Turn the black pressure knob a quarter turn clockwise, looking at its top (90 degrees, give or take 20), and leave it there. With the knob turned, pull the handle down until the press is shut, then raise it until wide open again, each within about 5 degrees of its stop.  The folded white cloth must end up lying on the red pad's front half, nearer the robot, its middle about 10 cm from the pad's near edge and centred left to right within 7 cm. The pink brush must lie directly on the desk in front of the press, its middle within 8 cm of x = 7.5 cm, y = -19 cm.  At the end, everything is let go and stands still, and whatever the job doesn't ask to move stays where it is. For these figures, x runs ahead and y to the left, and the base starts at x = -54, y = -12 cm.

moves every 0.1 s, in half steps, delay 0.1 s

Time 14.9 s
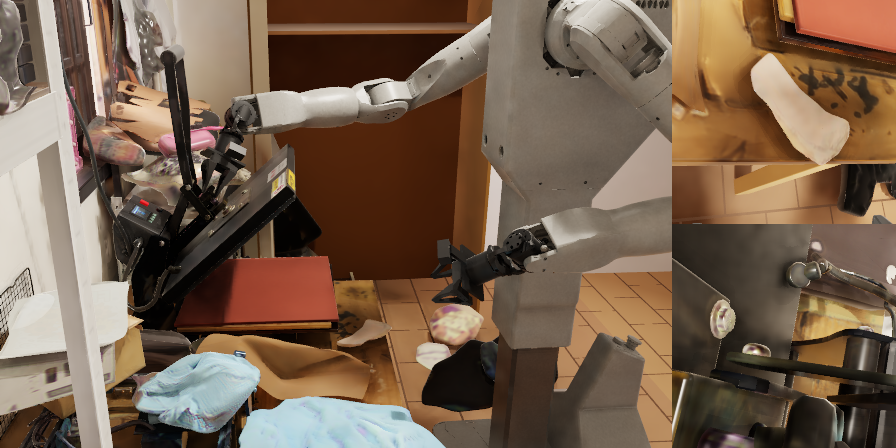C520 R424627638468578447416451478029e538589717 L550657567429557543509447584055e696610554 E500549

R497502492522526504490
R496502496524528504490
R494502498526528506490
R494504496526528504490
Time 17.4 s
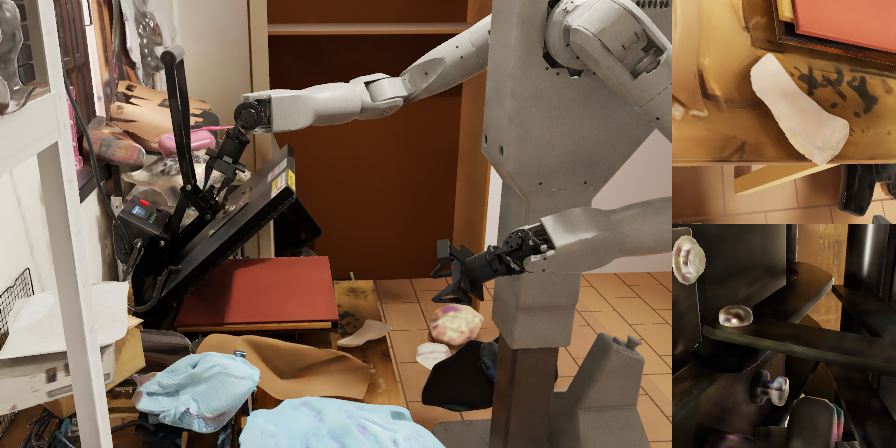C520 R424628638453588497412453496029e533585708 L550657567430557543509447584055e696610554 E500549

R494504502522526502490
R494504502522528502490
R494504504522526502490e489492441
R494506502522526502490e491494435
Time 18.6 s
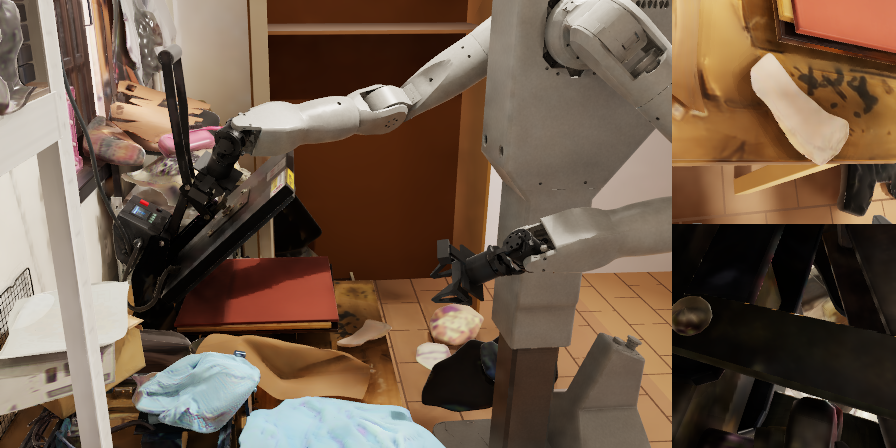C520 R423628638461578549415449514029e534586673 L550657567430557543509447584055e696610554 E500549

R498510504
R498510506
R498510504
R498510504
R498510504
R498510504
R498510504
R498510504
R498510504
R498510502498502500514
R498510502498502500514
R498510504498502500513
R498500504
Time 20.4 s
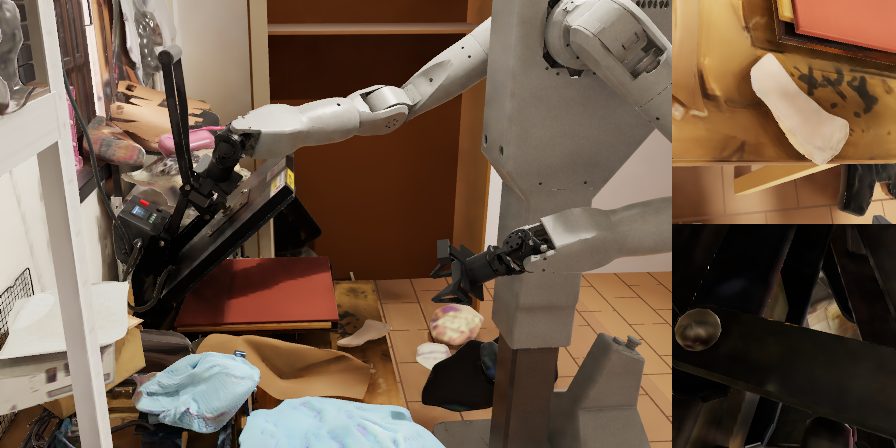C520 R424629639462578549415450514042e534587673 L550657567430557543509447584055e696610554 E500549

R532418454496496504500
R521410460497492510500
R507398485494488520508e526538496
R496396502492482525508e527542514
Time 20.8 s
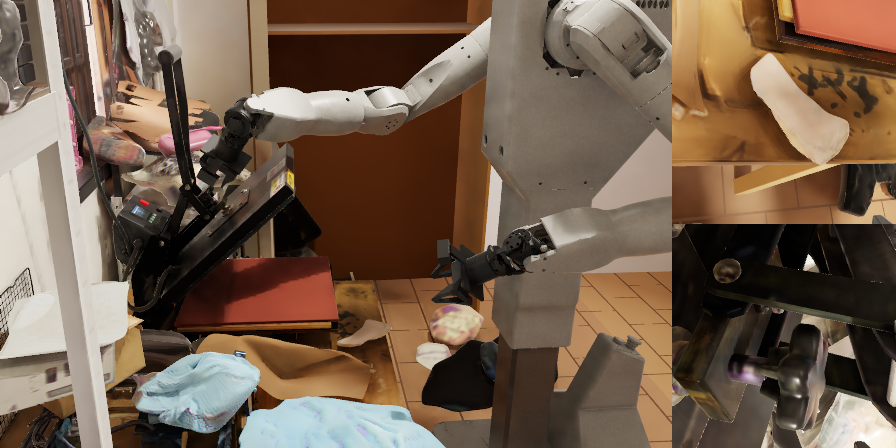C520 R428608631455577545418444513044e535589675 L550657567429557543509447584055e696610554 E500549

R501412508492478525510
R497406518492478527506
R490394523492480529509e522532520
R488388525491480531506e524532506
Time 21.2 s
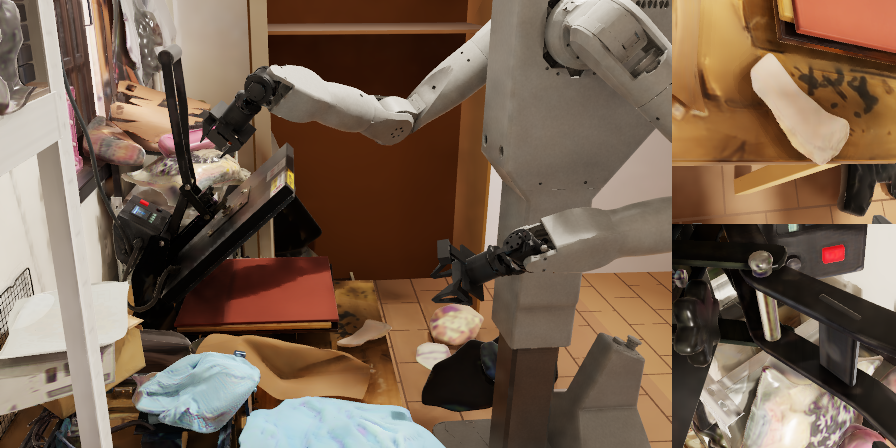C520 R428591633436570532427432504055e539595679 L550657567429557543509447584055e696610554 E500549

R493390513489478531509
R502400496490476527506
R497396514492480529509
R490388525492480531506e505506516
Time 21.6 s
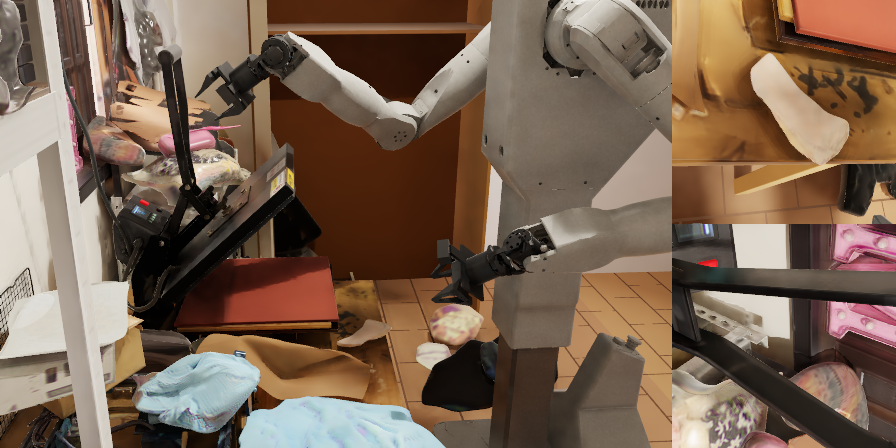C520 R426569633419556515443418500065e541598682 L550657567429557543509447584055e696610554 E500549

R490386527491480531509e501504516
R495390516490480529506
R490410505494480526507
R477424510494486522500
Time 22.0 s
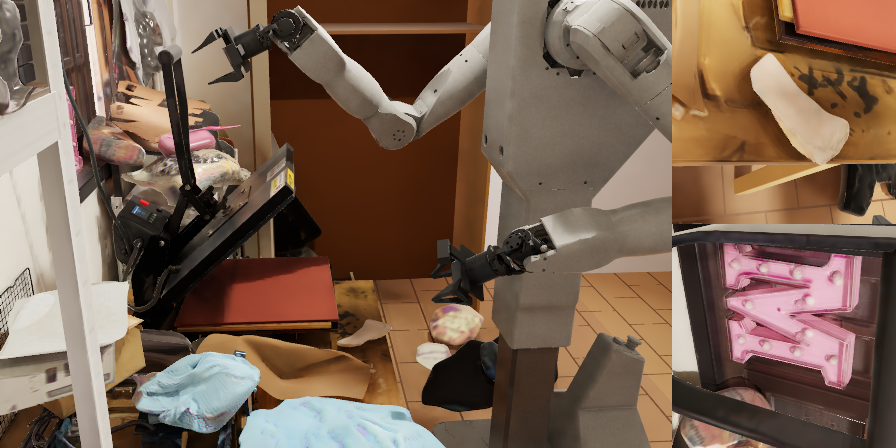C520 R424548637408539499461408498074e540597685 L550657567429557543509447584055e696610554 E500549

R457462509497494512500
R439490505500498506500
R436510499500498502496
R446510498
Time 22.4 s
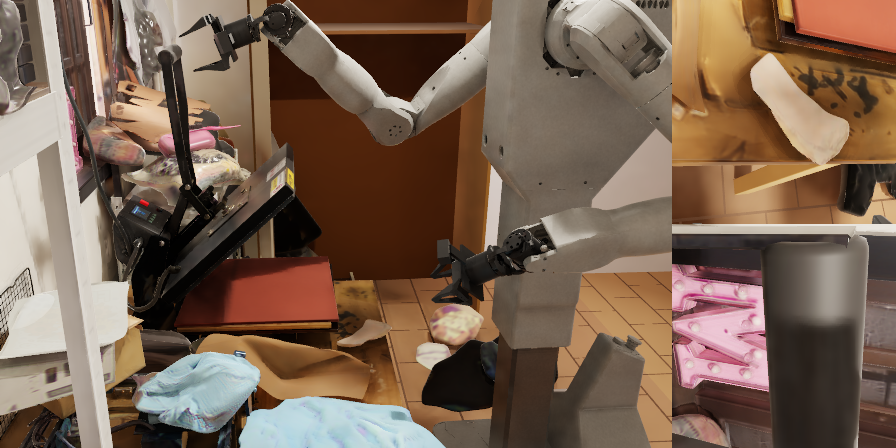C520 R414545639406534496466406499075e538595685 L550657567429557543509447584055e696610554 E500549

R458508495
R476502496
R480496498
R478496500
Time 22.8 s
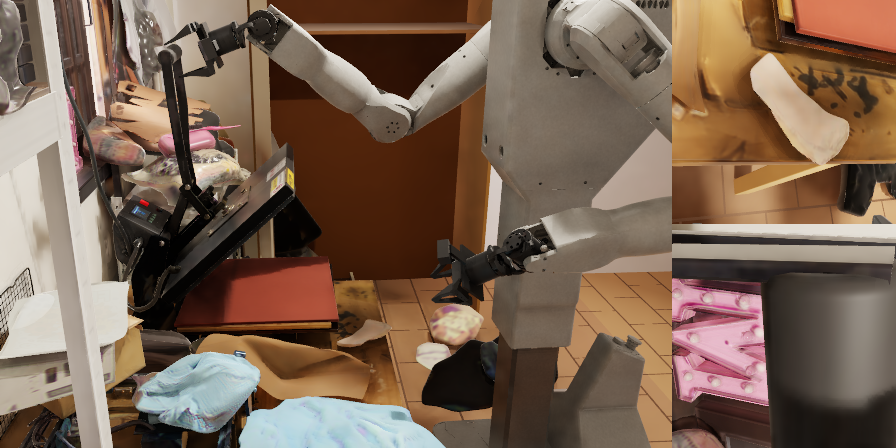C520 R408548638406535496465406499073e536592683 L550657567429557543509447584055e696610554 E500549

R476500500
R480500498
R482498499
R484496499
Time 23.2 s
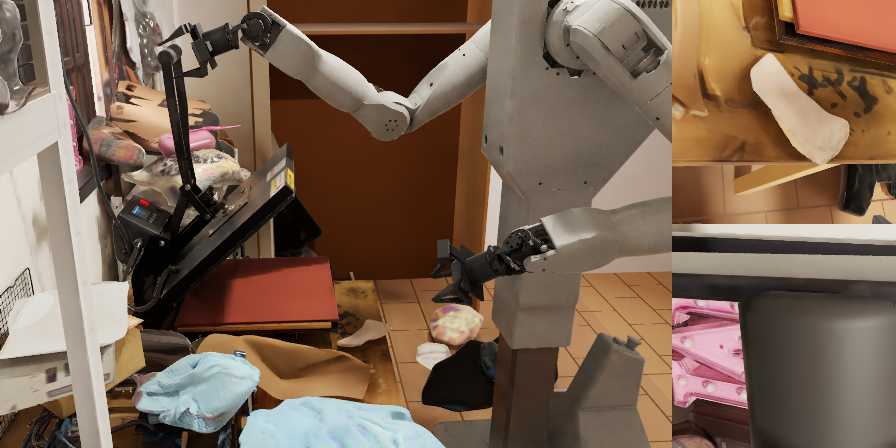C520 R404549638406535496465406499073e535591682 L550657567429557543509447584055e696610554 E500549

R484496501
R484498501
R490496499502500502460e494490506
R496496500502500502460e495494508
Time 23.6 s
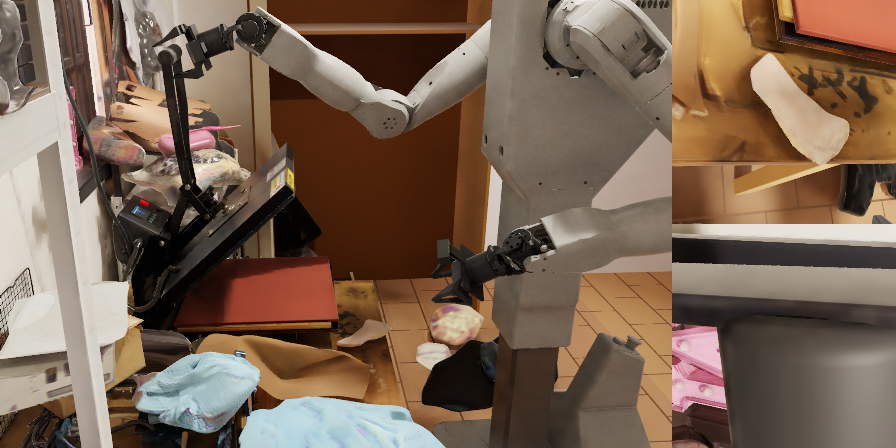C520 R402549638406535495465406499059e534589681 L550657567429557543509447584055e696610554 E500549

R498492502502502502467
R502500502500502498488
R500498502498500500492
R500500502498500500492
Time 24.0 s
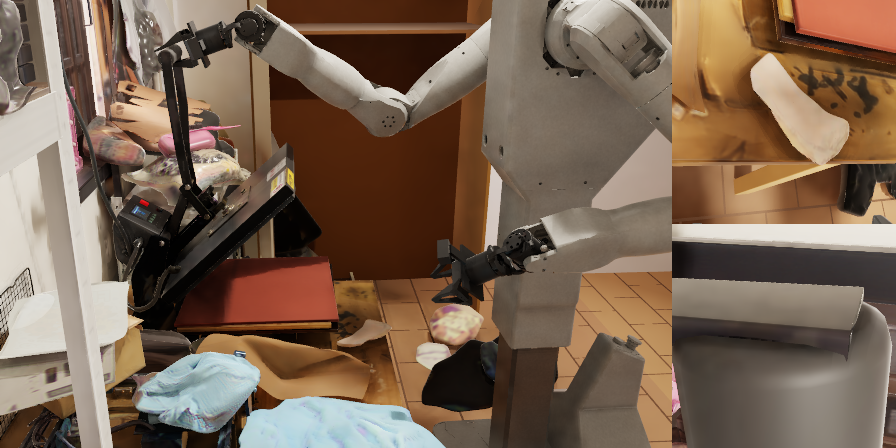C520 R401547637406533496467406498035e535590682 L550657567429557543509447584055e696610554 E500549

R500500500500500500492
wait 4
R530502502500500502490
R560506505500500506490
R568506505497500508490
R570512500498500506490
R574522502498500504490
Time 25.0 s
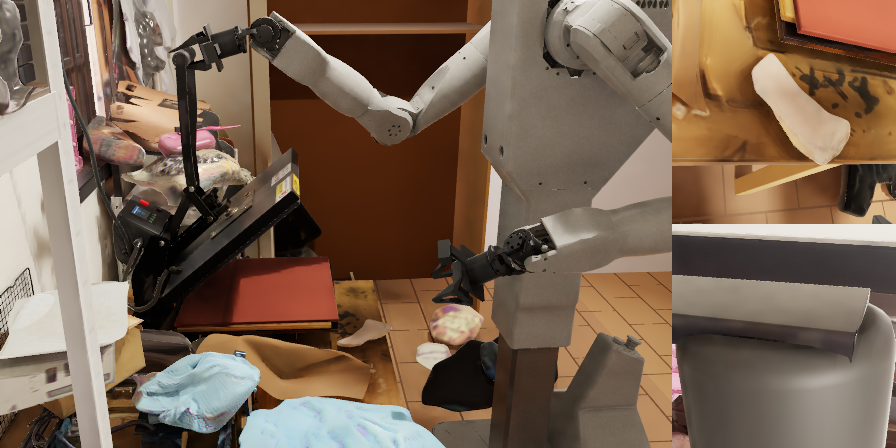C520 R411548638404527496473404497034e540597686 L551657567429557542508447584055e696610555 E500549

R570520500
R570520500498498504490
R572528500498498504490
R568524500498498504490
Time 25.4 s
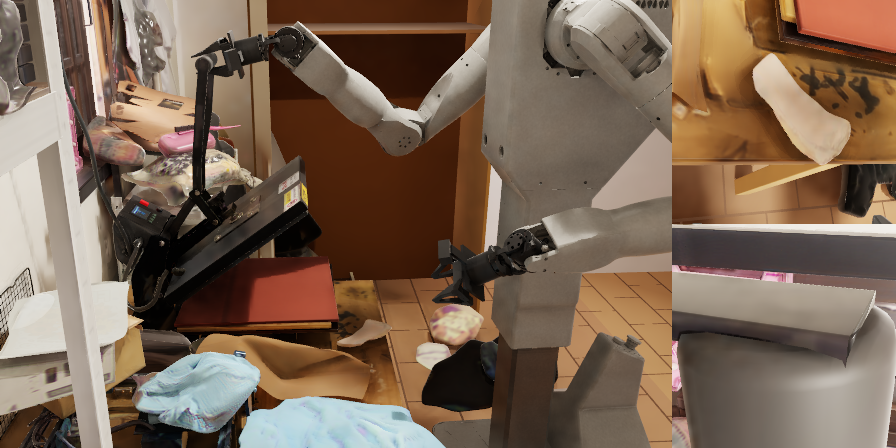C520 R424551638403523496478403497034e547606690 L551657567429557542508447584055e696610555 E500549

R568526500498498506490
R570534500496498504490
R564528499496500504490
R564532499498500504490e548536530
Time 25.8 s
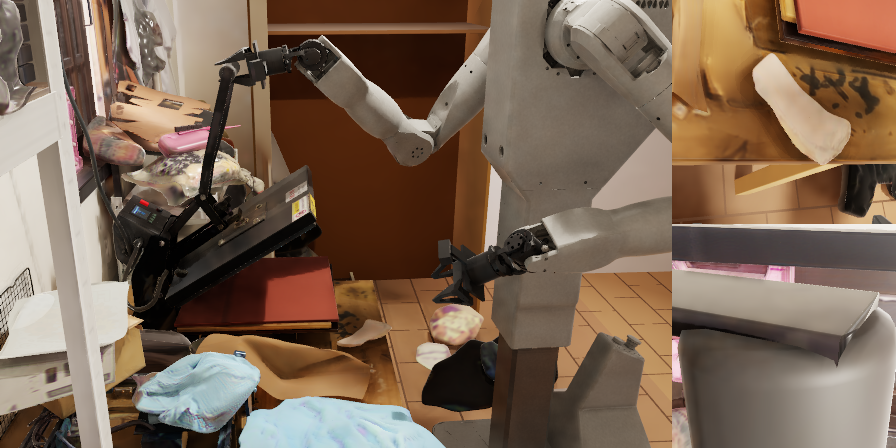C520 R437556639402517496483401497034e557614695 L551657567429557542508447584055e696610555 E500549

R566540500498498504490e555536533
R562536501496498504490
R564536501498498506490
R564542501497500506490
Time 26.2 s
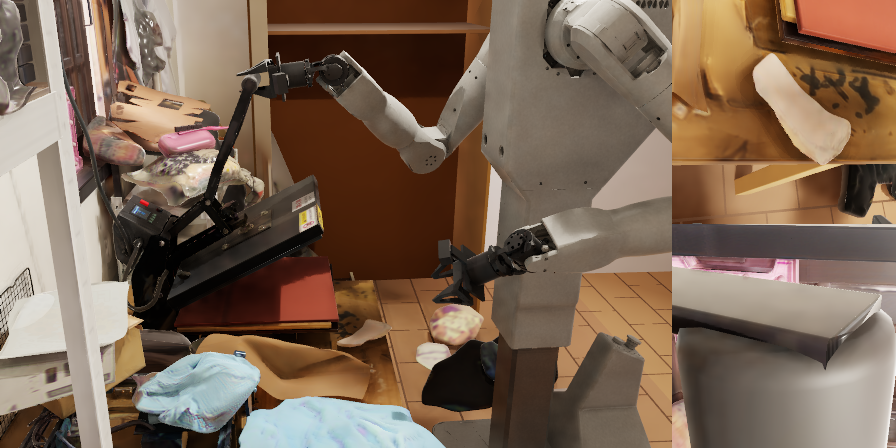C520 R448562639401512496488401498034e567620700 L551657567429557542508447584055e696610555 E500549

R558538501498500504490
R558540501497498506505
R560546501497498506500e582538503
R554542503497498506500e579534497
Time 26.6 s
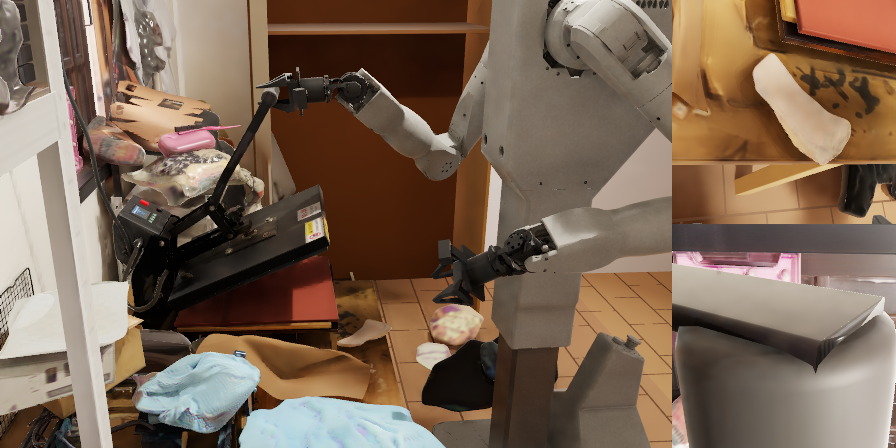C520 R458570640400507495493400498034e579626703 L551657567429557542508447584055e696610555 E500549

R556546499500500502514
R554552499
R546542502502500504496
R546540500501498506495e577522496
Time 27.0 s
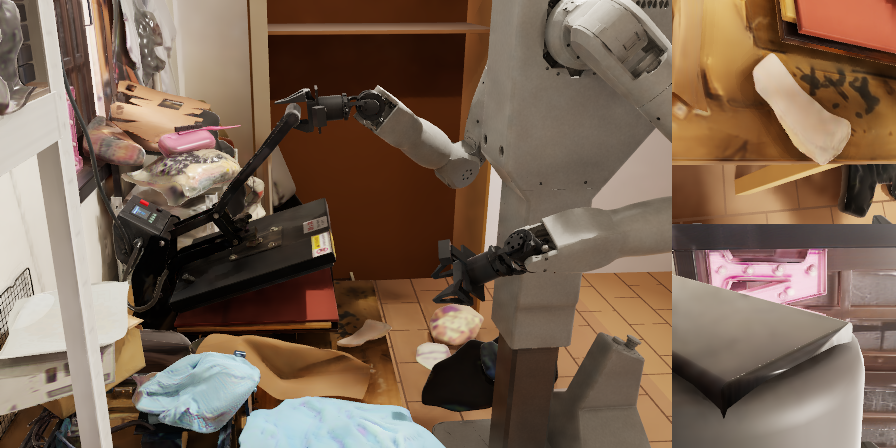C520 R468581640401509495491400501043e593631704 L551657567429557542508447584055e696610555 E500549

R548542502501498506500e583520493
R544532500
R544536500
R542534502501500508500
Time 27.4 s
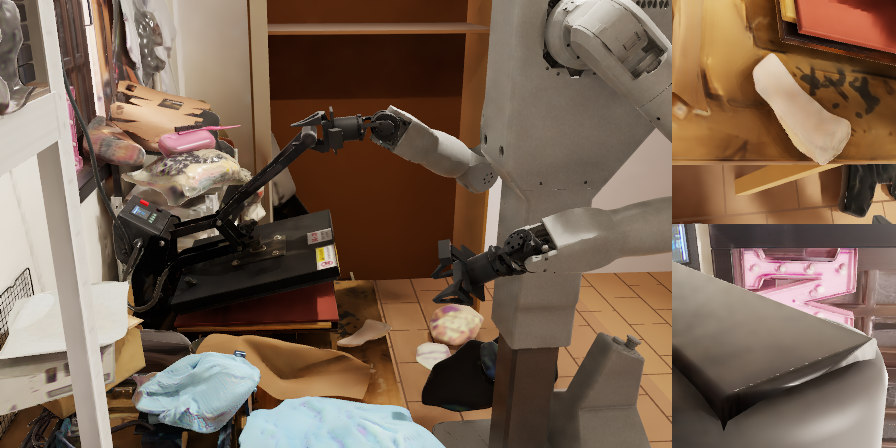C520 R476593640401510495490400500041e608634705 L551657567429557542508447584055e696610555 E500549

R540530503501500508500e569508494
R538542501e573508488
R538550497
R534544497
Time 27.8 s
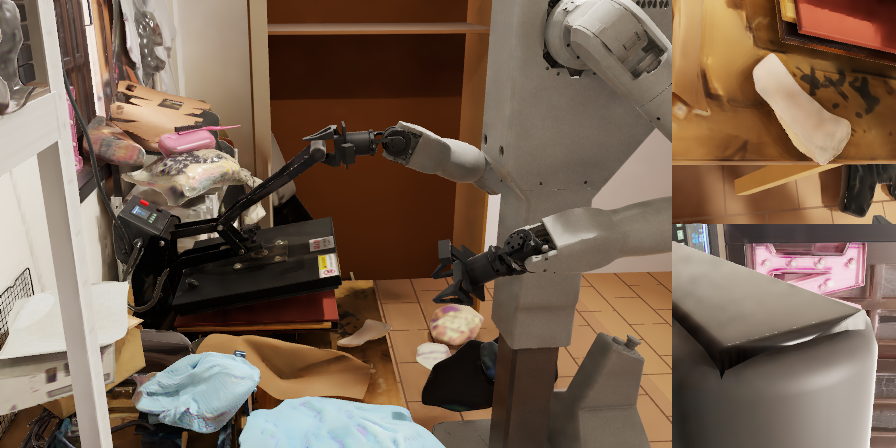C520 R484602641400507495493400501041e619635705 L551657567429557542508447584055e696610555 E500549

R530554499
R528556498e559500493
R526552500e555498487
R528562496
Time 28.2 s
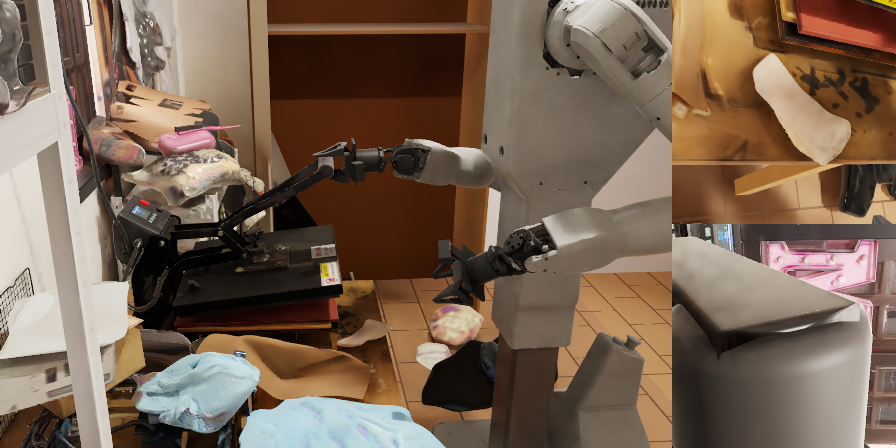C520 R489612642400505495495400501041e629635705 L551657567429557542508447584055e696610555 E500549

R524570496
R520566498
R518566498
R516572497
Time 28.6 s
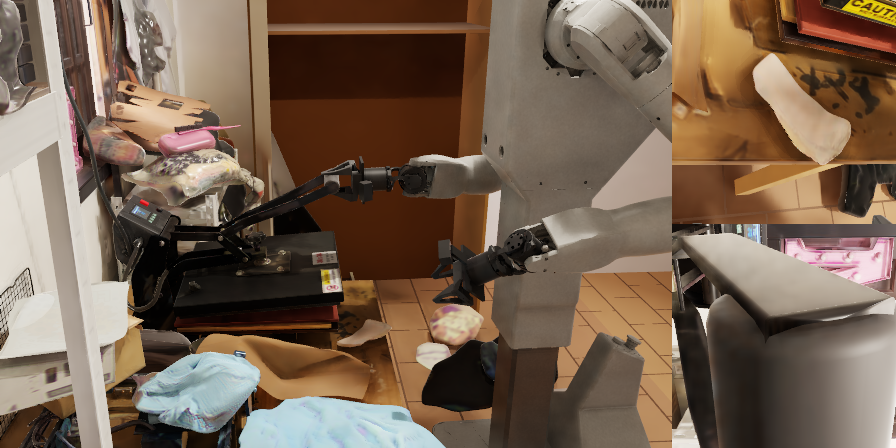C520 R493623642400504495496400500041e637634704 L551657567429557542508447584055e696610555 E500549

R514572497e534498483
R512580497e530498480
R512580497
R510578495503498494500
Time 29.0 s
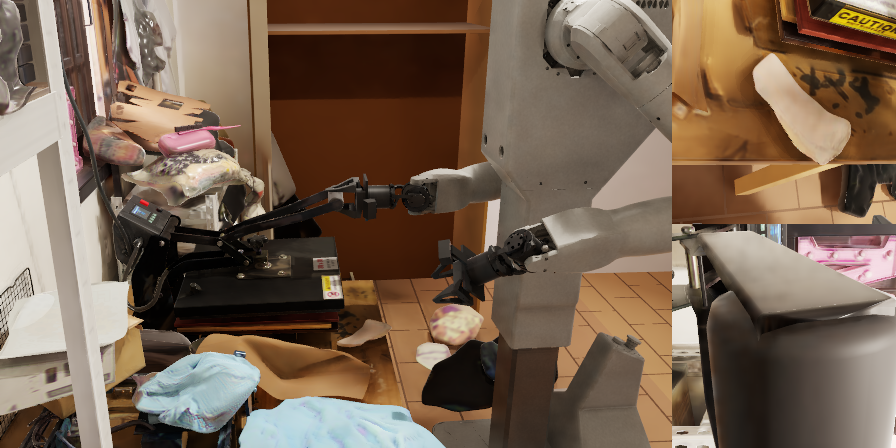C520 R495633642400501496499400501041e641634702 L551657567429557542508447584055e696610555 E500549

R509560493503498492500
R504552494501498494500
R502550496
R504556496503498494500
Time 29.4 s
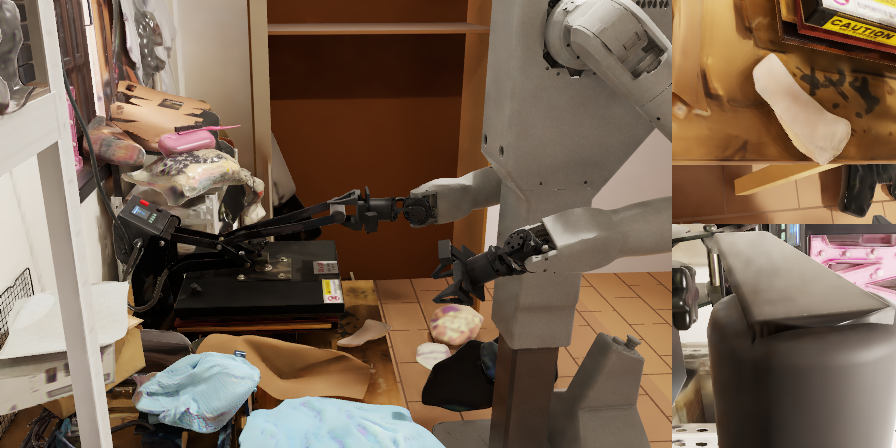C520 R495639642400500496500400500042e642634701 L551657567429557542508447584055e696610555 E500549

R504558496503496490500
R504550496501496490500
R504546496501496492500
R504546496503498492500
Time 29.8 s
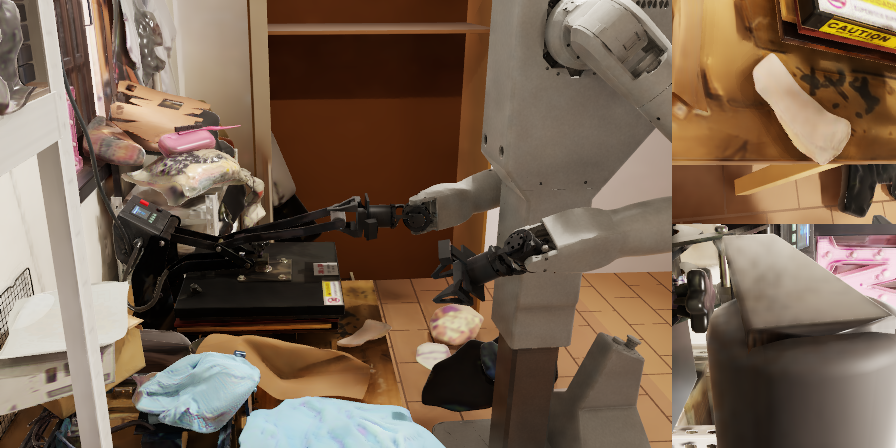C520 R495643642400500495500400500042e642634700 L551657567429557542508447584055e696610555 E500549

R504550496503498490500
R504550498503498490500
R504544498501498492500
R504540498501498492500
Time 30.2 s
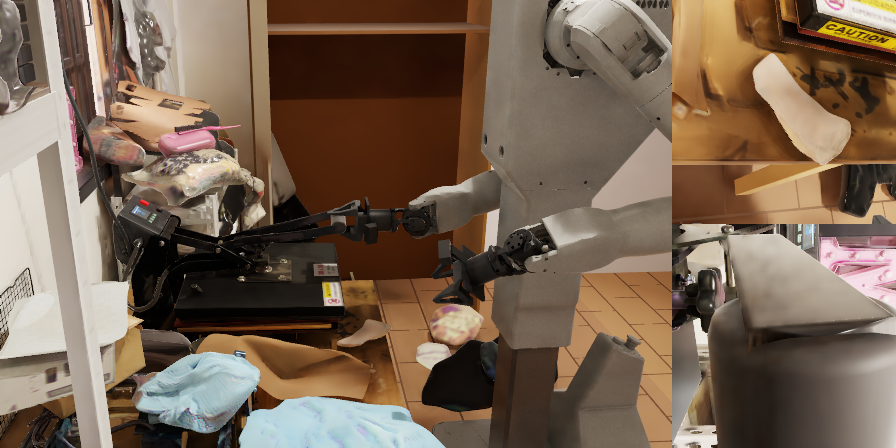C520 R496646642400500496500400500042e642634700 L551657567429557542508447584055e696610555 E500549

R504538498501498490500
R504536498503498490500
R504536496503498490500
R504536496503498490500
R504534498501498490500
R504536498501498490500
R504536498501498490500
R504534498503498490500
R504534498503498490500
R504534498503498490500
R504534496501498490500
R504534496501498490500
R506494497503498490500
R508454499503498490500
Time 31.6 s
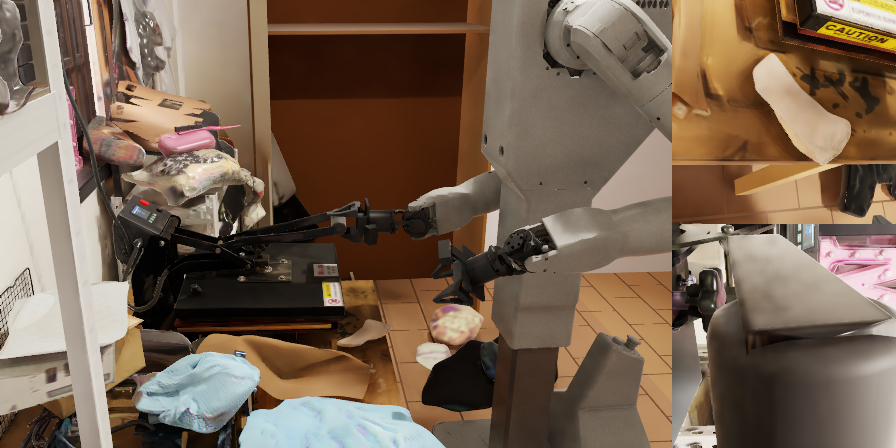C520 R496646642400503496497400500042e643634700 L551657567429557542508447584055e696610555 E500549

R504420498
R498398498501498506500
R492394495501498508500
R489390493501498508500
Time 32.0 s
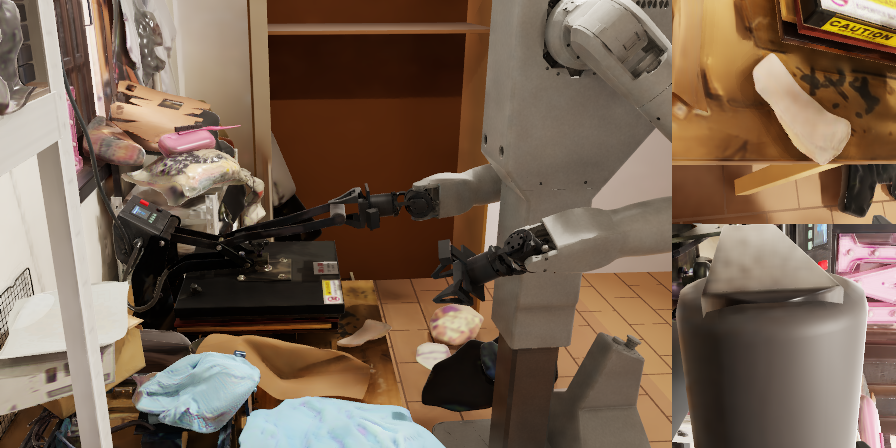C520 R497636643401511496489401500042e642634703 L551657567429557542508447584055e696610555 E500549

R484388495501498510500
R480386494501498514500
R476390494501498514500
R474388494501498514500
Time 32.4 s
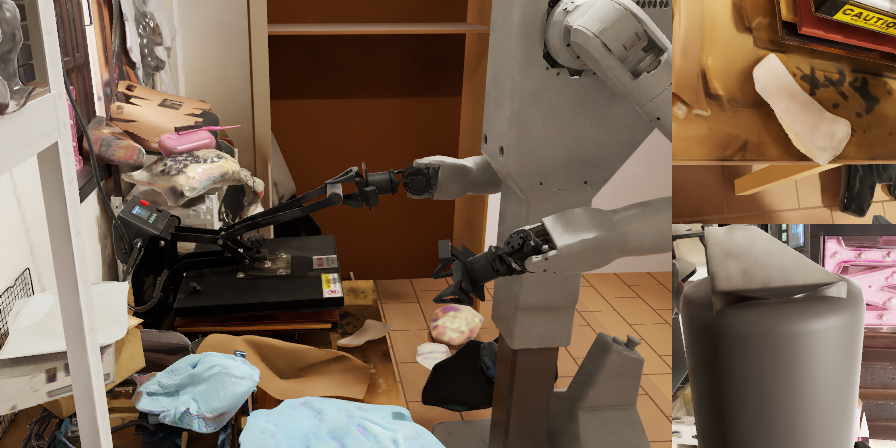C520 R495624642401514496486401500042e637634704 L551657567429557542508447584055e696610555 E500549

R470382493501498516500
R468376493500498518500e454508476
R466376493500498518500e448508473
R464376493500498518500
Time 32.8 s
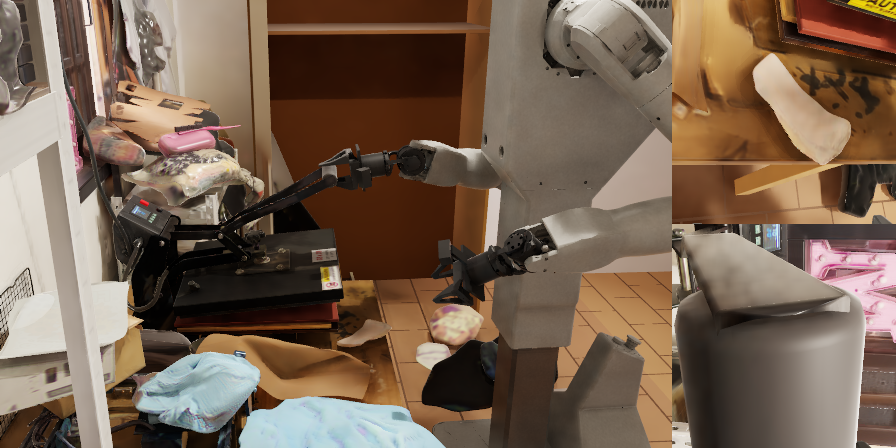C520 R490612641401516495484401500042e630635702 L551657567429557542508447584055e696610555 E500549

R460376495500498520500
R458372496500500520500
R456374498500500520500
R454374498500500520500
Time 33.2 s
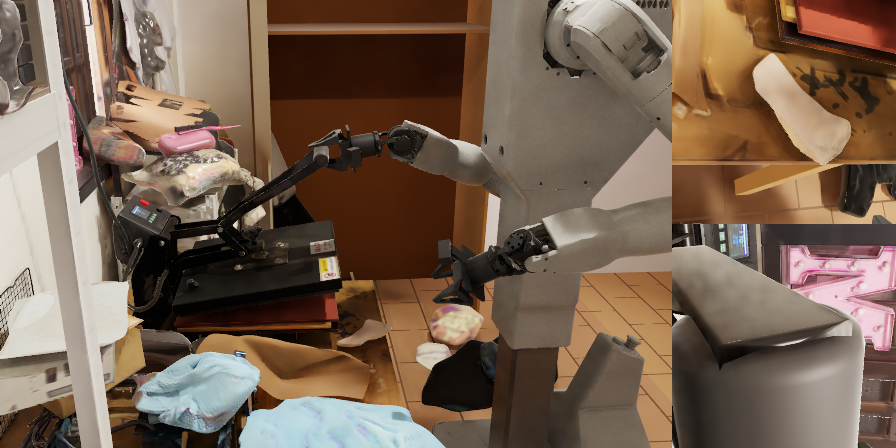C520 R483600640401516495484401500042e619636698 L551657567429557542508447584055e696610555 E500549

R450376500500500520500
R450376500500500520500
R446378501502500520500
R444384501502502520500
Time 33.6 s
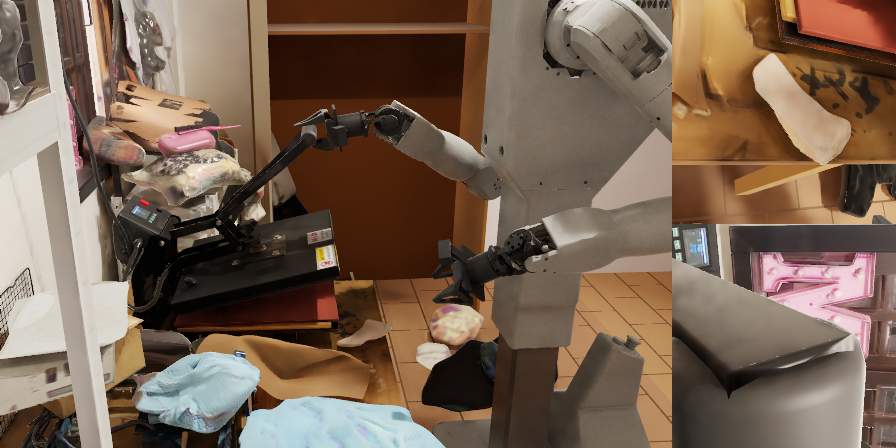C520 R475588639401516493484401500042e607635694 L551657567429557542508447584055e696610555 E500549

R442386501500502520500
R442390501500502518500
R440392503501502514500
R440394503501502512500
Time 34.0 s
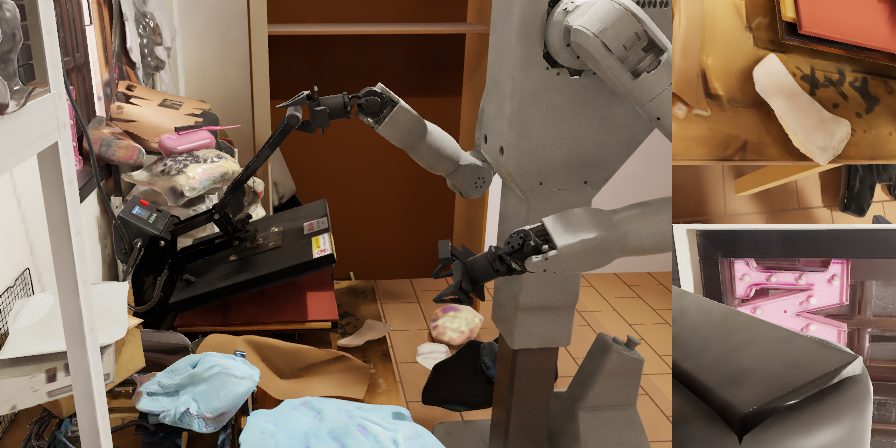C520 R464578638402516494484401500042e592632690 L551657567429557542508447584055e696610555 E500549

R438396503501502510500
R436398503501502510500
R434404502501502510500e409458482
R434408502501502508500e411456486
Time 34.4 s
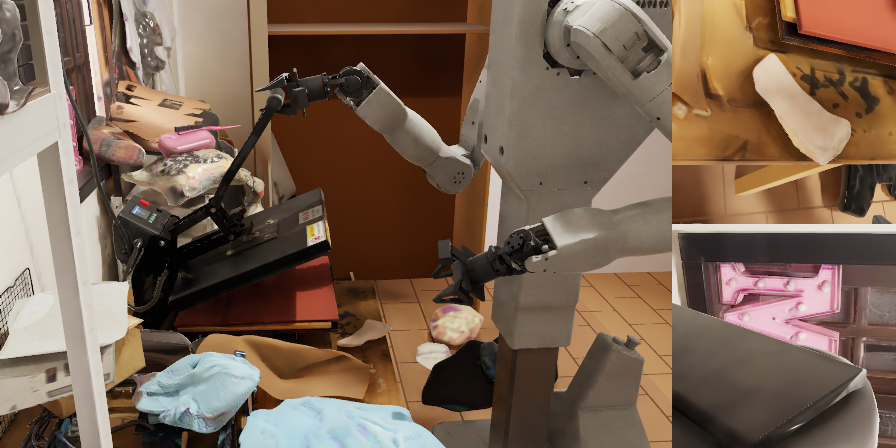C520 R453568638402520494480402500042e578626685 L551657567429557542508447584055e696610555 E500549

R432416502501502506500
R430418502501502508500
R427424504501502508500
R426430502501502506500
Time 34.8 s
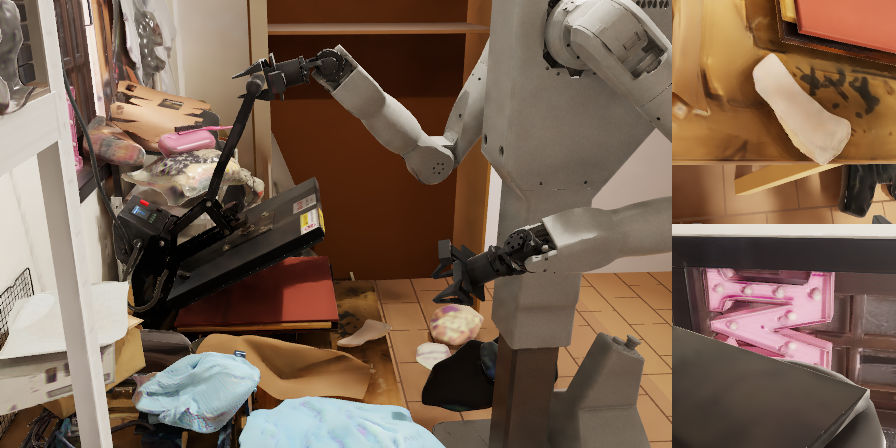C520 R440561637403525494475403500042e564618683 L551657567429557542508447584055e696610555 E500549

R424434502502502504500e426444494
R424438502502502504500e428442498
R422444501504502502500
R422452499504500502500
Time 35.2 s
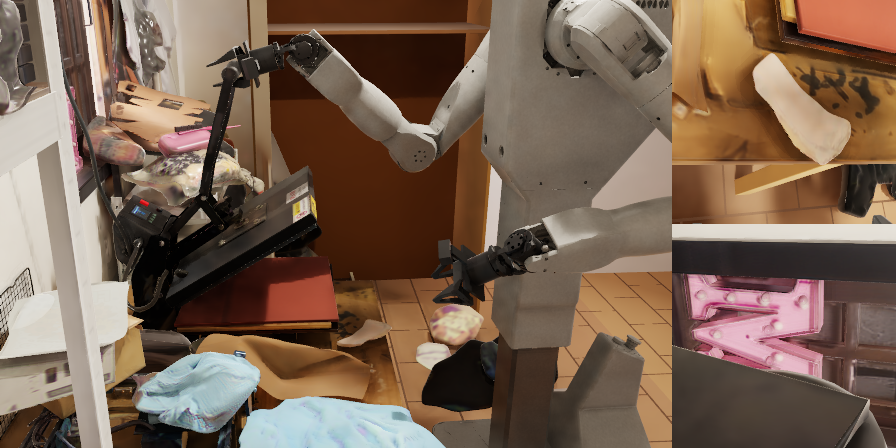C520 R427555636404528494472404500042e552609680 L551657567429557542508447584055e696610555 E500549

R420460501504500500500
R420466501502502498500
R426474502502502498500e450442498
R436480503502500498500e457450504
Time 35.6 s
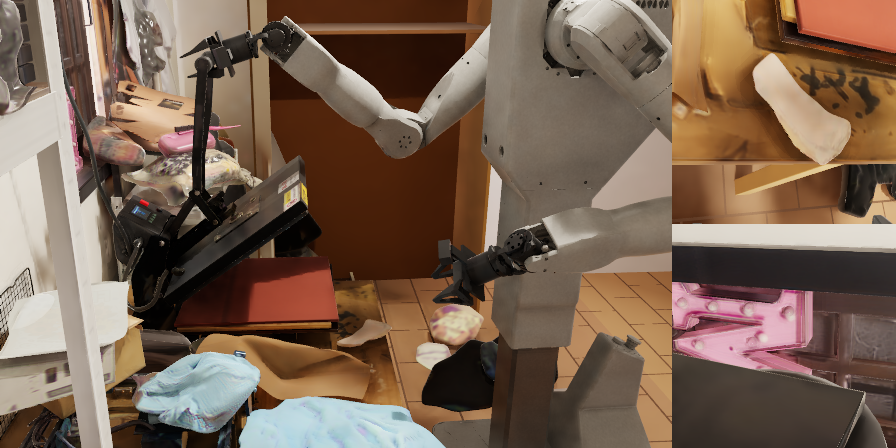C520 R412551636405531495469405500042e542600678 L551657567429557542508447584055e696610555 E500549

R447484506
R468488503
R474492500504502502500
R474492502504502500500
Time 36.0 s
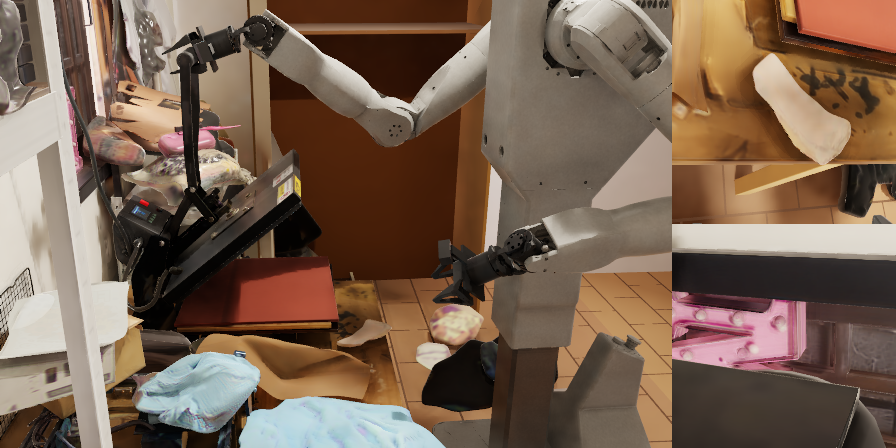C520 R405549636406532494468405500042e537593678 L551657567429557542508447584055e696610555 E500549

R472498502e481476508
R476500502502500498500e483480513
R478496504
R480498504
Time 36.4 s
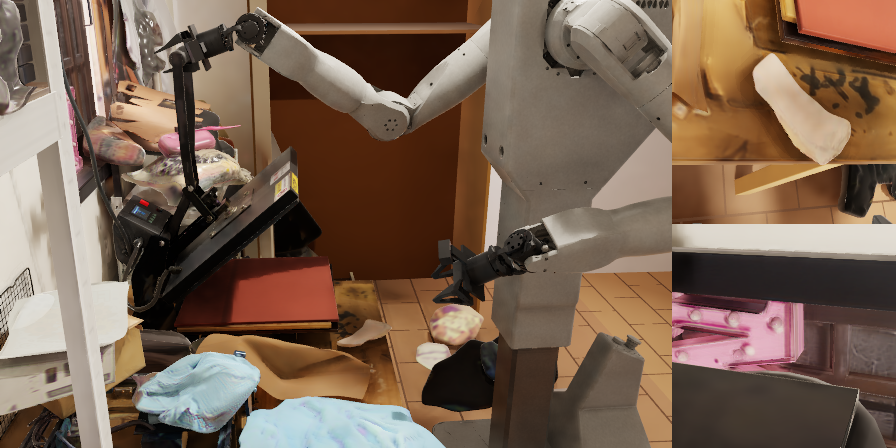C520 R401549635406534495466406500042e535590678 L551657567429557542508447584055e696610555 E500549

R482498500
R482500498
R486500499
R492502501e493492507
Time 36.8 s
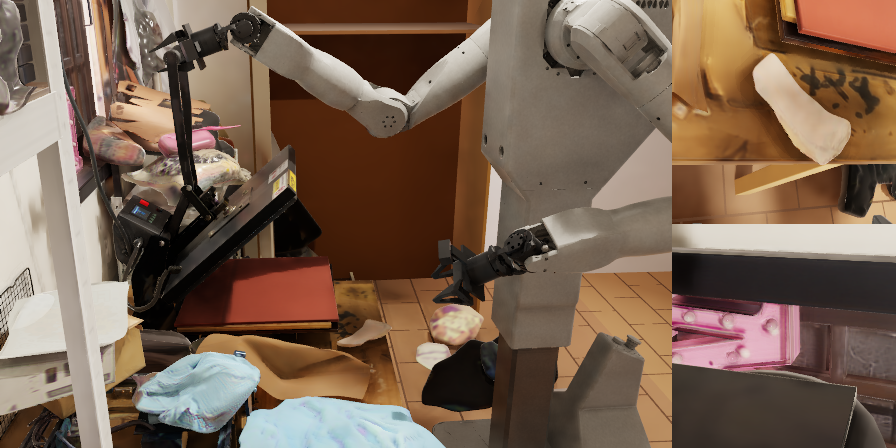C520 R399548635406534495466406500042e533588678 L551657567429557542508447584055e696610555 E500549

R496500502e495494510
R496500504
R496498504
R496500504
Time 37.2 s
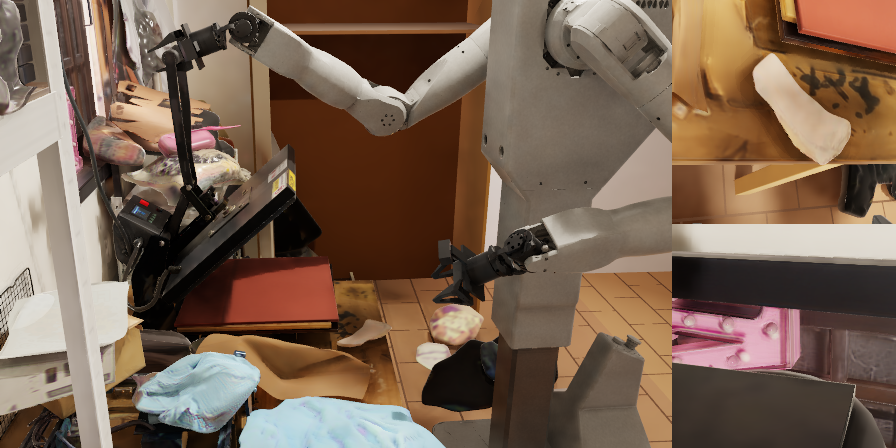C520 R398548635406534494466406500042e533587678 L551657567429557542508447584055e696610555 E500549

hold
hold
hold
hold
R500500502500500498518
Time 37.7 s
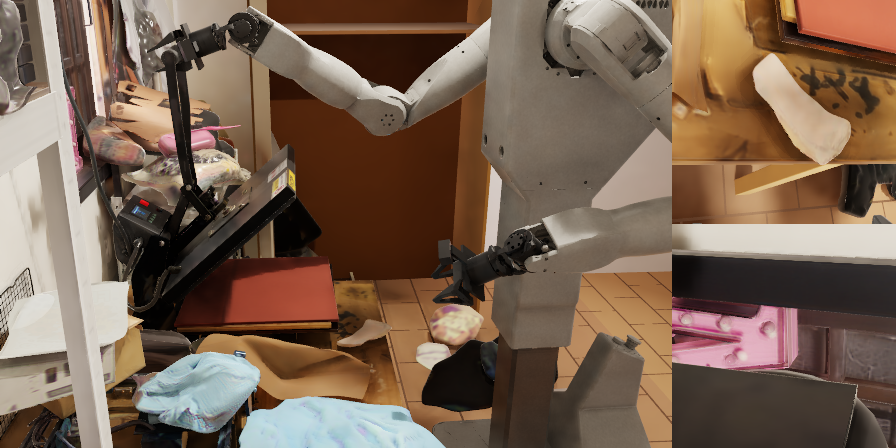C520 R398548635406533495467406499042e533587678 L551657567429557542508447584055e696610555 E500549

R500500502500500498518
R500500500500500498511
hold
R502498496
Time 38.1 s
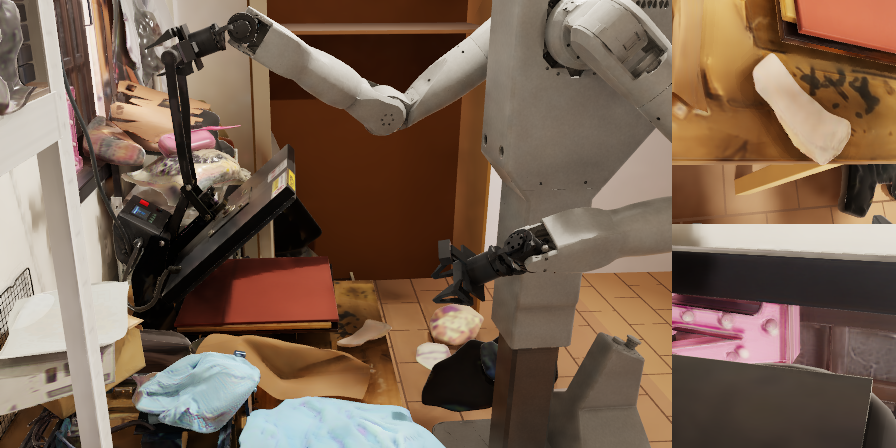C520 R398549636406534495466406499058e533587678 L551657567429557542508447584055e696610555 E500549

hold
hold
R530488501
R558478501
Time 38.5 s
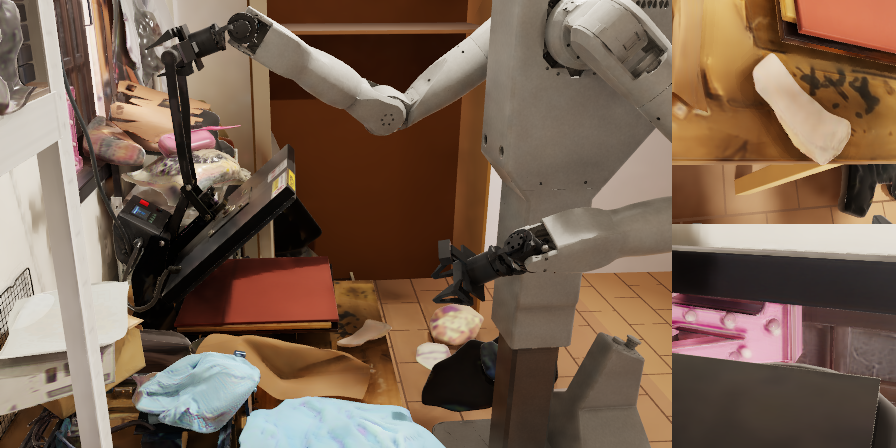C520 R399549636407536495464407499058e533588679 L551657567429557542508447584055e696610555 E500549

R572464504
R546484504
R545492514498500502506
R556492525494502497506
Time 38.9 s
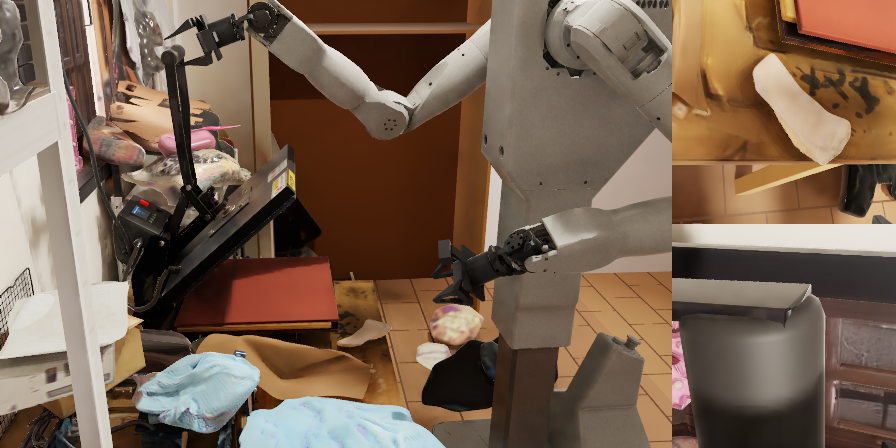C520 R410544636407535494465406499061e535592683 L551657567429557542508447584055e696610555 E500549

R552488523494502499500
R525510538488506495500
R507528561481510488500
R502532566481510488500
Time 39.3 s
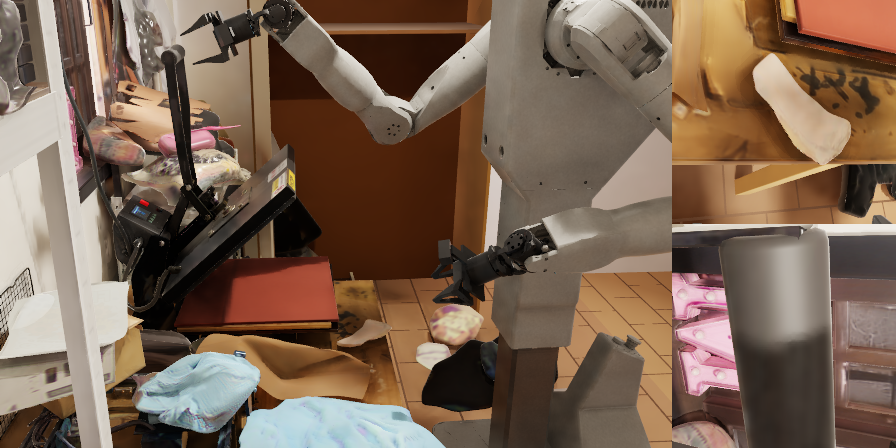C520 R417544643408538495462408508064e538595686 L551657567429557542508447584055e696610555 E500549

R501534562481508488500e512516527
R501534560479508488500e512514525
R500534568481508486500
R498536572479510486496
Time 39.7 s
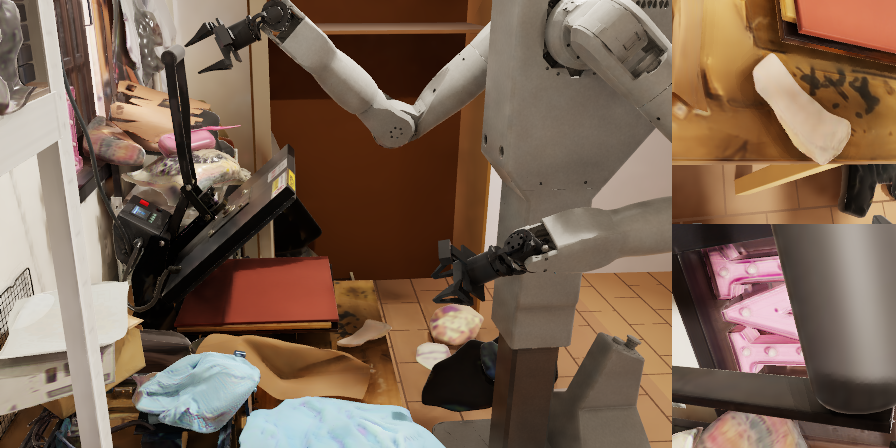C520 R417551656411546494454414522064e540598690 L551657567429557542508447584055e696610555 E500549

R498536568479510488500
R499536562479508488500
R501540562479508486500
R498538568479510486500
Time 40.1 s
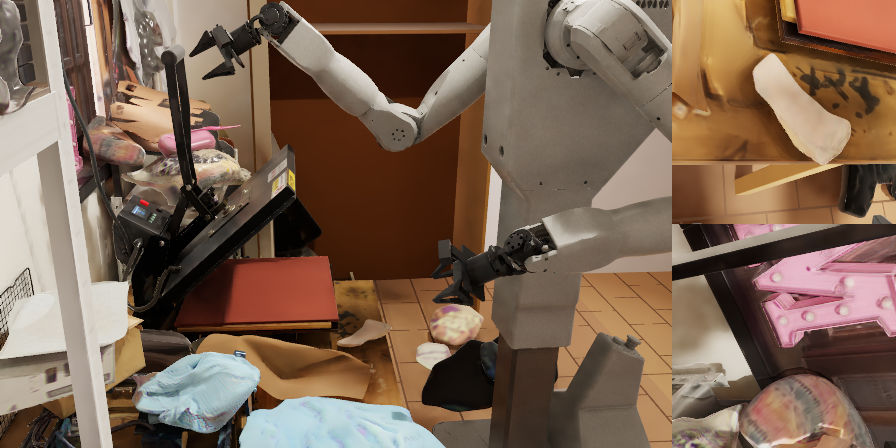C520 R417557669415552491449422537060e542600692 L551657567429557542508447584055e696610555 E500549

R498536566479510486500
R499540564479508486500
R498538566479508486500
R496538568479510486500
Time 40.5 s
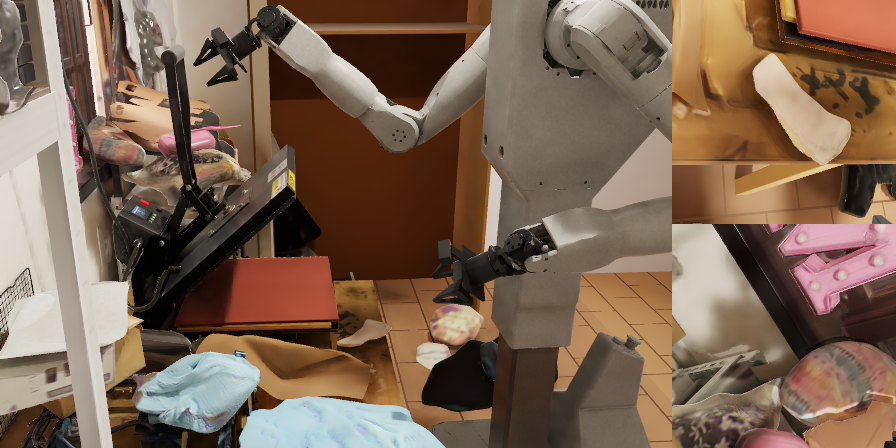C520 R417564682419558488445434551060e543602694 L551657567429557542508447584055e696610555 E500549

R496538568479510486494
R498538566479510486494
R499538564479508486500
R498538566479508486500e498498500
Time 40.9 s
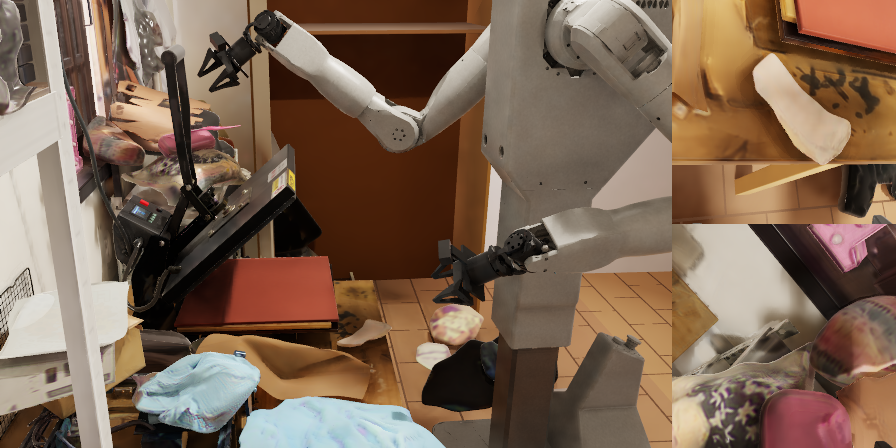C520 R416571695424563484443448563054e544602697 L551657567429557542508447584055e696610555 E500549

R498536566479510486500e496494500
R497534562479510488500
R497534556479508486500
R497536560479508486500
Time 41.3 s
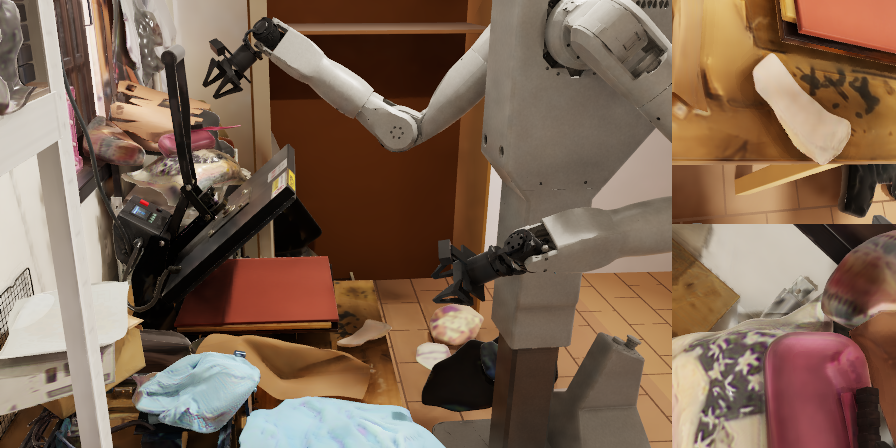C520 R416579708430568479443464573054e543601699 L551657567429557542508447584055e696610555 E500549

R497532564479508488500
R498528574479510488495
R498530570479510486495
R497528560481508486500e485478513
